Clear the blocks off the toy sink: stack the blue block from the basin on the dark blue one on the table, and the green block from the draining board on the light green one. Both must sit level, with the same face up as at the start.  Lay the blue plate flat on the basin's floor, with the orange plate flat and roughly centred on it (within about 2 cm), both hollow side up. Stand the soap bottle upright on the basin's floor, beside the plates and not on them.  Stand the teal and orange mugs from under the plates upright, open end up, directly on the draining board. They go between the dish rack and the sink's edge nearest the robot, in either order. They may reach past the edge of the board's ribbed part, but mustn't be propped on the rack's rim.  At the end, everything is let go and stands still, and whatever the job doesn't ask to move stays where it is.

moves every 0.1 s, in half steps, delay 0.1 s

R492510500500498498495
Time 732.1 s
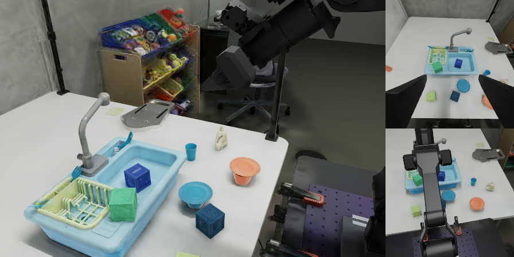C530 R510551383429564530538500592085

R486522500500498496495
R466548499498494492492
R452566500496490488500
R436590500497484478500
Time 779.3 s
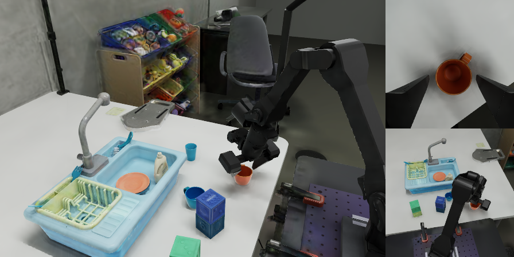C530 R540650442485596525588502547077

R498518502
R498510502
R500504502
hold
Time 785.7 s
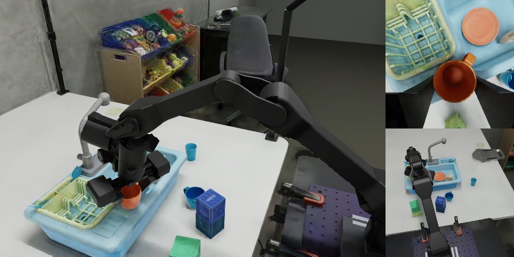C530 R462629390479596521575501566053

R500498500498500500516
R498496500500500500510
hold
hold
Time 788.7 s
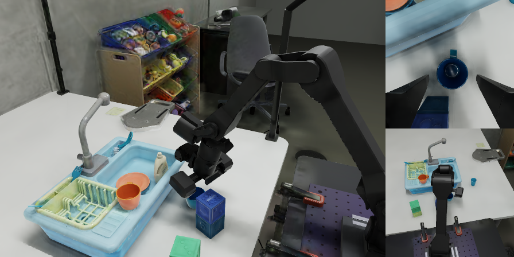C530 R503647416479596520572502570077

R494534504
R496530504
R498518502
R498512502
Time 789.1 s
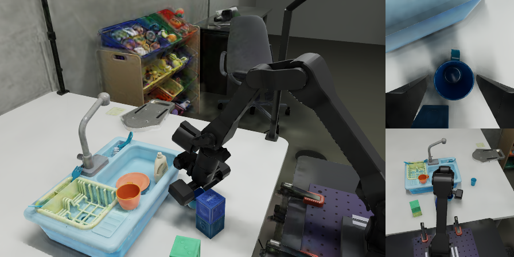C530 R502653416479596520571501570077

R498504500
hold
hold
hold
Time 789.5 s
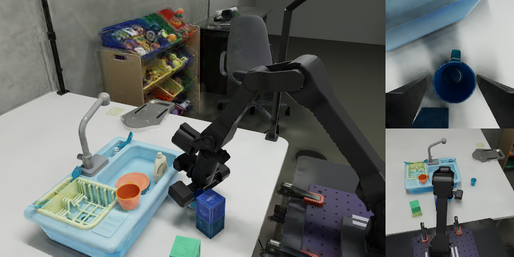C530 R502654416479596520571501570077

hold
R500500500500500500467
R500500500500500502467
R500500500500500500482
R502500502500500500494
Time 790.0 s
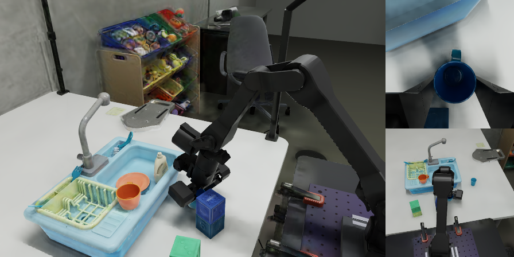C530 R502654416479596520571501570052

R500500502500500500493
R500502498498500500493
hold
hold
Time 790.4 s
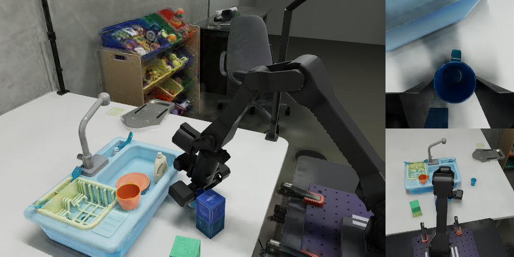C530 R502654417479596520572501570052

hold
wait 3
R502488500500500500505
R502476500
R502446500
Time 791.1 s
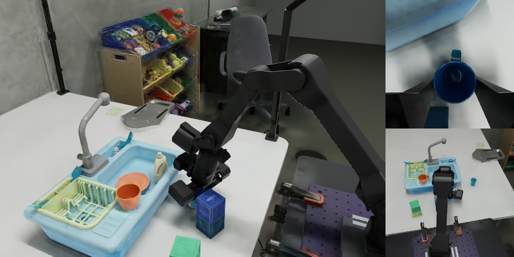C530 R502653416479596519571502570052

R502424500
R500396498502496500500
R496378496500494500500
R482384485500480500500
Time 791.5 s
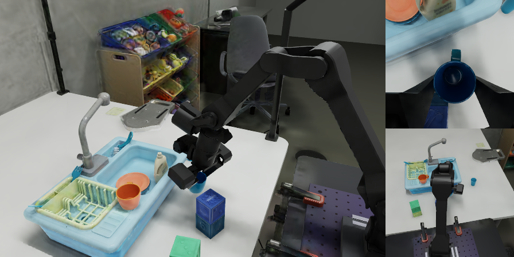C530 R502636416479596519571501571052

R471400473500466502500
R448432448502454500500
R432454434502452500500
R422474423500450500500
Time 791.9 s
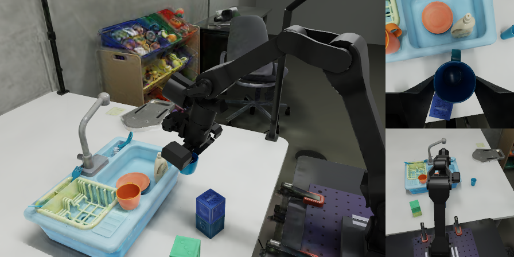C530 R494619409474596514551501586052

R421482421500450500500
R418484423500448500500
R418484423500448500500
R421486421500448502500
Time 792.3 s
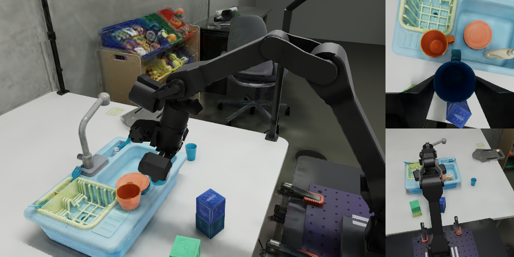C530 R478615394471596504518502598052

R421486421502450502500
R421494421502452500500
R422502425502454500500
R440528442500462500500
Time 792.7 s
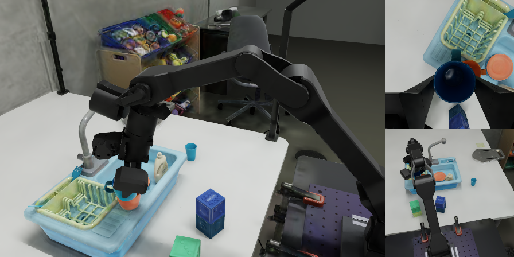C530 R463613380471596495488501599052

R457546457500470500500
R479546479500484500500
R488532488500492500500
R494514498
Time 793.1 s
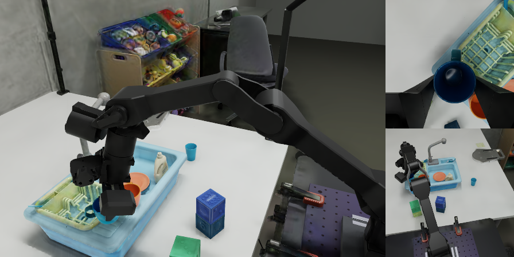C530 R454621370474596489466502594052

R498504502
hold
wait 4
R500510500
R500522498
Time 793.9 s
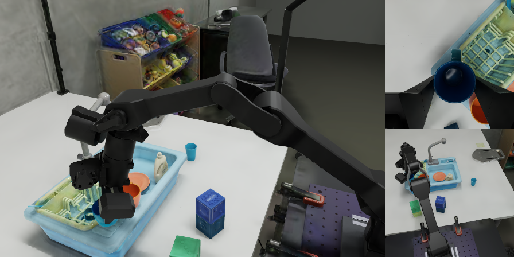C530 R454623370474596489466502594052

R500526498
R500528500
R500520500
R500514500
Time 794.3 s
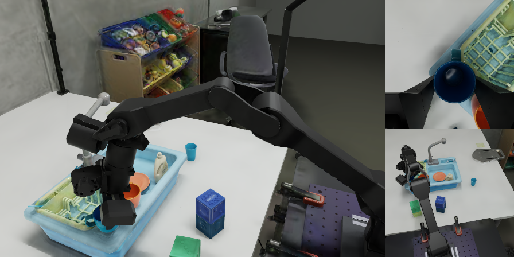C530 R454628370473596489466502594052

R500506500
hold
hold
hold
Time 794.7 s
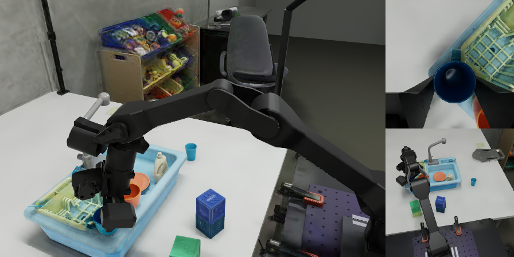C530 R453629370473596488466502594052

R500498500500500500516
R502500500500500500516
R500500500500500500511
hold
